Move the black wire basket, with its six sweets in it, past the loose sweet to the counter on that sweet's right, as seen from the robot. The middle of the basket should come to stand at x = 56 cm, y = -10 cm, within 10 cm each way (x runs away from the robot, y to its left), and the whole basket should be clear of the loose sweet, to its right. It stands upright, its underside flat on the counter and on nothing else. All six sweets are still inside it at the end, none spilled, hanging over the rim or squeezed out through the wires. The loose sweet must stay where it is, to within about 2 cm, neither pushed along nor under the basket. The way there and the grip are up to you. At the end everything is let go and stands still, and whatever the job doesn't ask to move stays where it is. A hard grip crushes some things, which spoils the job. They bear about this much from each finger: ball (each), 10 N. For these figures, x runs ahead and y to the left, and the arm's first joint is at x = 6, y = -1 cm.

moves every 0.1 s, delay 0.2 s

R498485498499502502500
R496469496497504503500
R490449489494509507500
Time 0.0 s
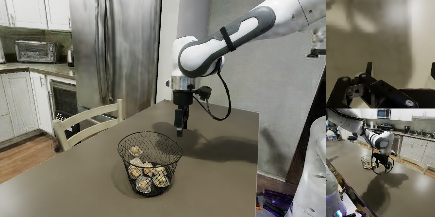C520 R523586413506599489471492405089e612474357

R486433482491512509500
R481437475491513509500
R481450473492512508500
R481465472493510506500
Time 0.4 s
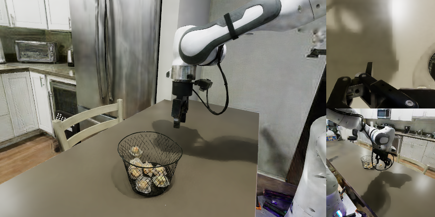C520 R519573409498599483464483408089e615474355

R483477474494508504500
R485486477495506502500
R487490481497505501500
R489492484498504501500
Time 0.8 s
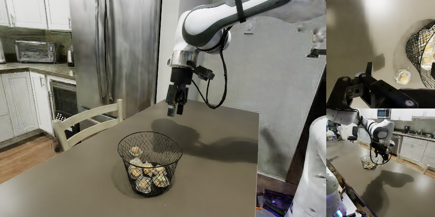C520 R513565403490597478459476412089e618474353

R490493487498503501500
R490493490498503501500
R491494491499503501500
R490494492499503501500
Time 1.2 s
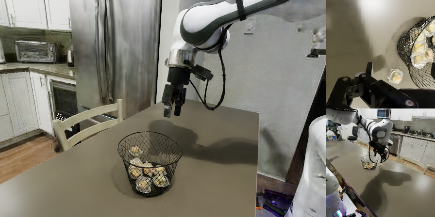C520 R510565398489597477458474413089e618474353

R489495492
R490495494
R491495497
R493495499
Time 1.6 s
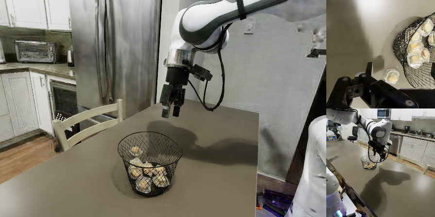C520 R509564396489597476457474414089e618474353

R493495500
R494496500
R494496500
R495496500
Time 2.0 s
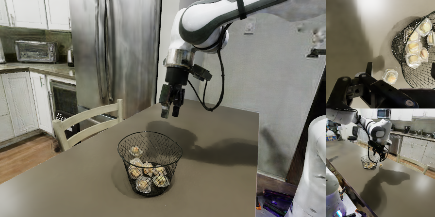C520 R509564396489596476457474414089e618474353

R496498500
R497499500
hold
hold
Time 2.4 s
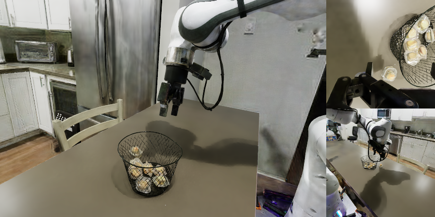C520 R508563396488596476456473414089e618474353

hold
hold
hold
hold
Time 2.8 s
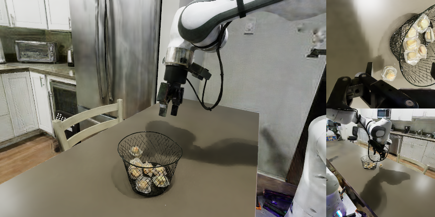C520 R507563396488596476455473415089e618474353

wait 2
R495508497
R490516493
R486529489
R485540487
R489546487
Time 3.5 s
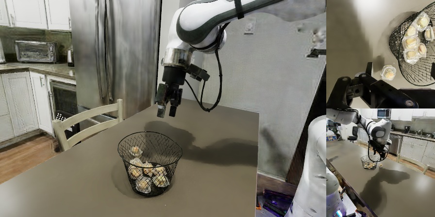C520 R505565395487596476456473414089e616474354

R494547488
R498538491
R501529493
R503516495500500501460
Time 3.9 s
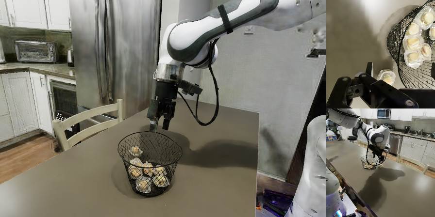C520 R500579391488596476455473415089e610474356

R504508497500499501460
R505503498500499501460
R505501499500499501460
R505501499500499501460
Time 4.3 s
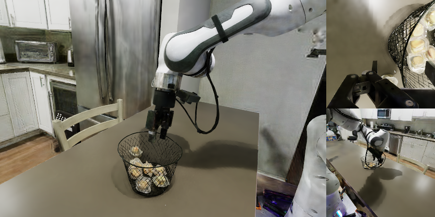C520 R500582390488596476455473415065e607474356

R505501499500499501460
R506501499500499501460
R505500499500499501465
R505499499500499501476
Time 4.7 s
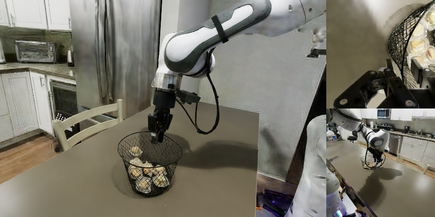C520 R500583390488596476454473415030e607474356

R504498499500499501486
R503497500
R502498501
R500498501
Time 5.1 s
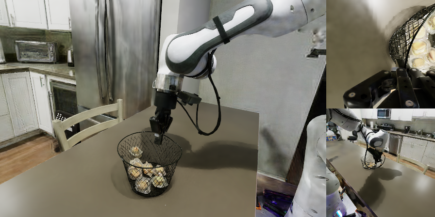C520 R501583389488596476455473415003e608474356

R499498502
R499499502
hold
hold
hold
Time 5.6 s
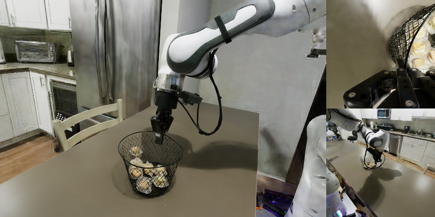C520 R501583390488596476456473415003e609474356

R499491500
R499484500
R499470500
R500460499
R502455499
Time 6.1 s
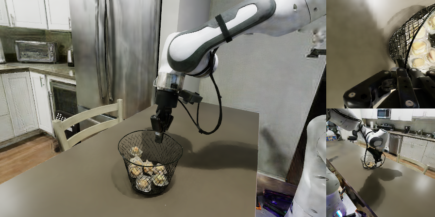C520 R501581390487596476456473414003e610474355

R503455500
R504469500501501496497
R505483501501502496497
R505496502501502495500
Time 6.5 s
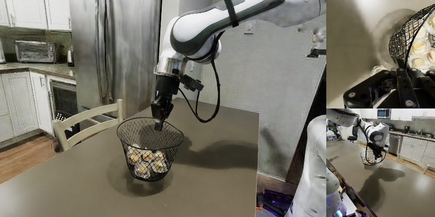C520 R500569389484596475458471414002e614474354

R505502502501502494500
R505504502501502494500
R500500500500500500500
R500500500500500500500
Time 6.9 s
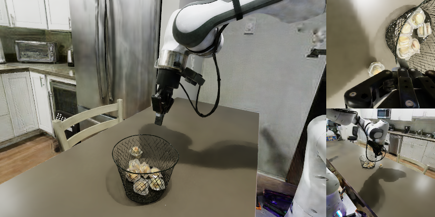C520 R500565389484596475458471414000e615474353

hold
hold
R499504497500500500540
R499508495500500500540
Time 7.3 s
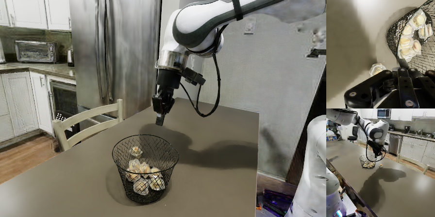C520 R500566389485596475458471414000e615474353

R498516492500500499540
R497524489500500498540
R495532487500501498540
R492538487501501498540
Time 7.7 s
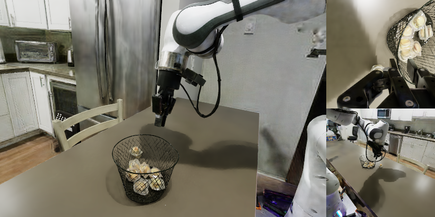C520 R501567388485596475458471414028e615474353

R491539488501502499540
R490537489500502500537
R491530491500502500528
R492524492500502501518
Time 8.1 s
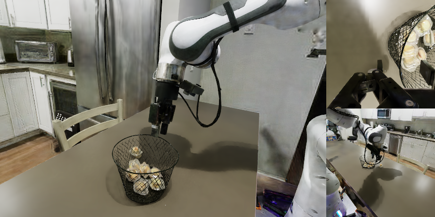C520 R501577385488596476457473414071e612474354

R493515494500501501460
R493510494500501502460
R494506495500501502460
R494505495500501502460
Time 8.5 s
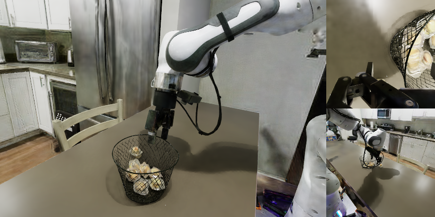C520 R500582385489596476457473414083e609474355

R495505495499501501460
R495505495499501501460
R496505496500501501460
R497504498500501501463
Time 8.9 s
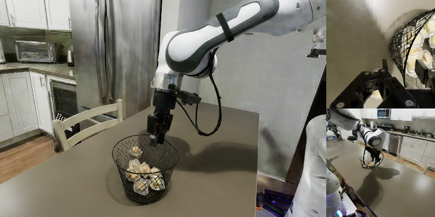C520 R499582384488596475456473414038e609474355

R498502499500501500473
R499501500500501500483
R500499500500500500493
R500499500
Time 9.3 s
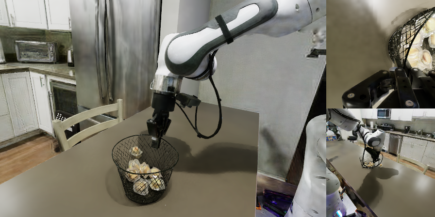C520 R499583383487596476456473414003e609474355

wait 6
R500491500
R500483500
R500470500
R501457500
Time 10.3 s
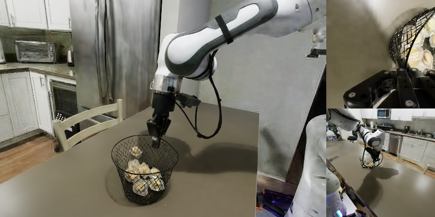C520 R498583383487596476456472414003e609474355

R504451499
R506449500
R508463502
R508477503
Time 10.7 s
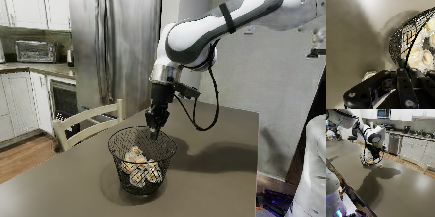C520 R496572383485596475457471415003e611474354

R509489504
R509494505501500497497
R508495505501500497497
R508495505501500497497
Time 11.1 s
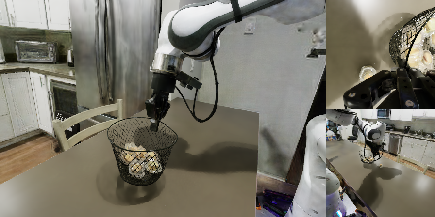C520 R496568382485596475457471415003e614474353

R506495504
R504495503
R503496502
R501498500
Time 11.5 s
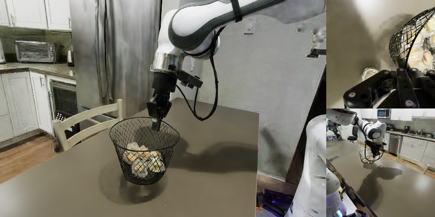C520 R498567383487596476456473415003e614474353

hold
hold
hold
hold
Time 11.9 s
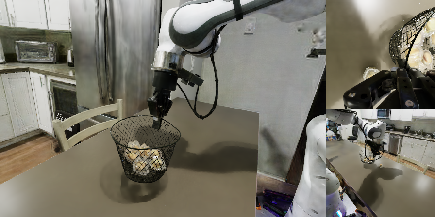C520 R499566384487596476456473415003e614474353

R504501510
R507501520
R512501533
R515501542
R514500540
R513501541499497501497
R512501542499497501497
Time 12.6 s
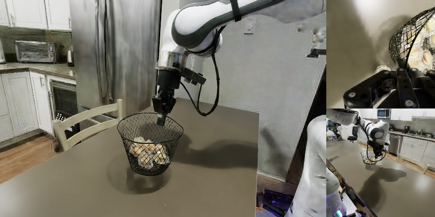C520 R502566392487596476453473416003e615474354

R512502545500496500497
R507503534500496500497
R507504535500496500497
R507505538499496500497
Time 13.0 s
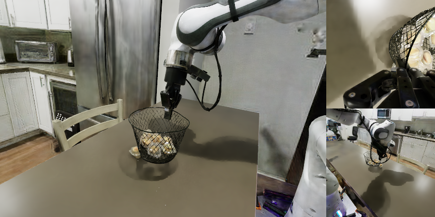C520 R508565404487596476453473416003e615474355

R509505544499496500497
R506504536499497500497
R507504538500497500497
R507504539500496500497
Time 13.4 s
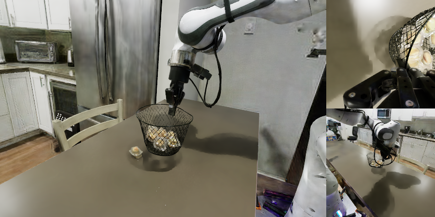C520 R513565416487596476453472416003e612474358

R509504544500496500497
R506504536500496500497
R507505538500496500497
R507506540500496500497
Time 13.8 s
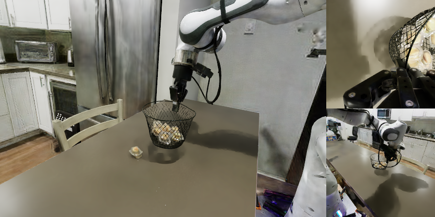C520 R516565427486596476453473416003e610475361

R509506546500496500497
R506506537500496500497
R506514536499496500497
R505522535499496500497
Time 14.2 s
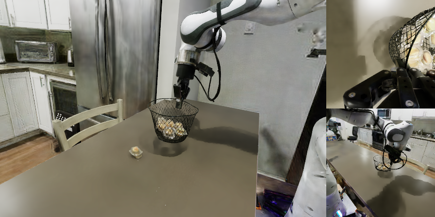C520 R521566437487596477453473416003e606475364

R505527536499497500497
R502537530499497501497
R497544524499497502497
R492541516500497503497
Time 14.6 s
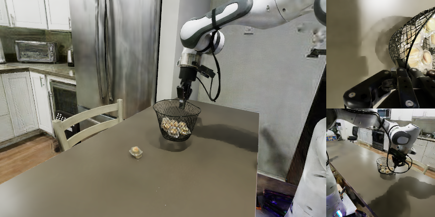C520 R524570445489596476453474416003e603477368

R490536511500497503497
R491526507501498503497
R492518505501498504497
R492512503501498504497
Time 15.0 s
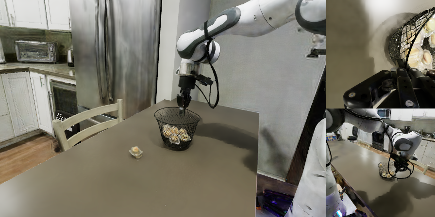C520 R525581449491596475453474416003e597478372

R493509502501498504497
R493508502501498504540
R493507502501498504540
R493507502501498504540
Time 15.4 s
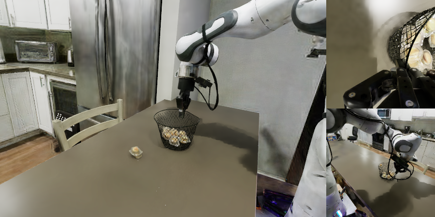C520 R525582449491596475453474415007e596479372

R493507502501498504540
R495507501500499503540
R497506501500499502540
R499497503500499501540
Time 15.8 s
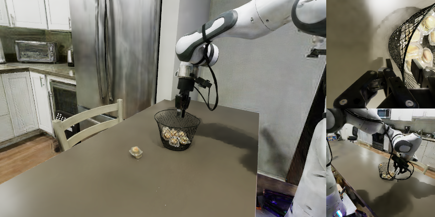C520 R524582449488596476455473415045e596479372

R501486505500500500535
R504470509500500500525
R506456512500500500516
R509447512499500500506
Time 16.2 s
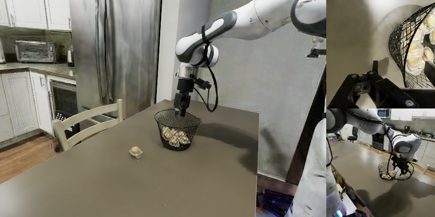C520 R523582451487596476456473414083e596479372

R512443511
R511457506
R510473503499500497500
R509487499499500496500
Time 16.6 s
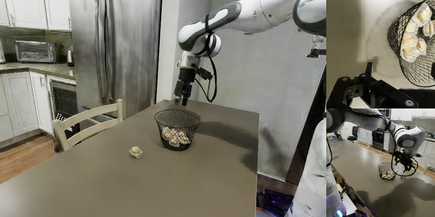C520 R523570454485596476456472415089e598479372

R508494498499500496500
R508495498499500496500
R508495499499500496500
R507495500499500496500
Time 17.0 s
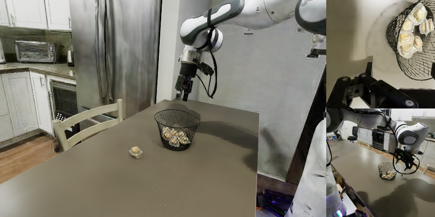C520 R524567455484596476457472414089e599478372

R504495501
R502497501
hold
hold
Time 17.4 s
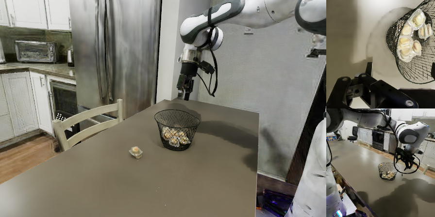C520 R526565454487596475457472414089e599478372

hold
hold
hold
hold
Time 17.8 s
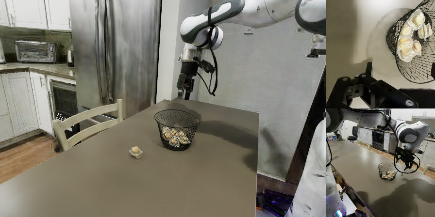C520 R526565454488596475456472415089e598478372

hold
hold
hold
hold
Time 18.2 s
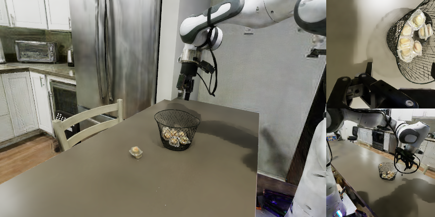C520 R526565454488596475456472415089e598478372

hold
hold
hold
hold
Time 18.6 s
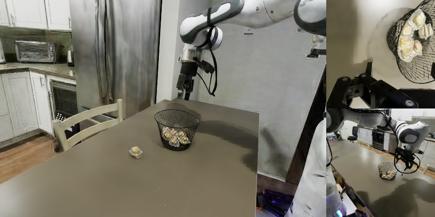C520 R526565454488596475456472415089e598478372

hold
hold
hold
hold
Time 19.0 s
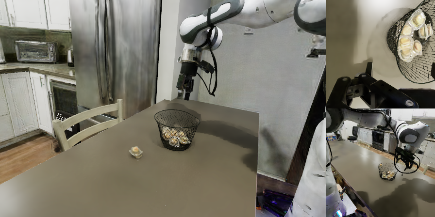C520 R526565454488596475456472415089e598478372

hold
hold
hold
hold
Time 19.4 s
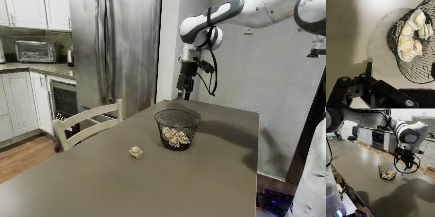C520 R526565454488596475456472415089e598478372

done
